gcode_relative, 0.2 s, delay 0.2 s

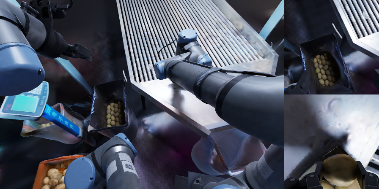R 580 -86 70, 0 0 -100, 70 71 0, 48. L 370 306 418, 46 -2 -89, -1 -100 2, 87. Camera 67 -1 755, 47 14 -87, 16 -98 -7

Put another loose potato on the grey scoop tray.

T1 G91 G1 X-0.6 Y-0.1 Z-1.2 A0.0 B0.0 C0.0 S7.9
T2 G91 G1 X0.0 Y0.0 Z0.0 A0.0 B0.0 C0.0 S87.5
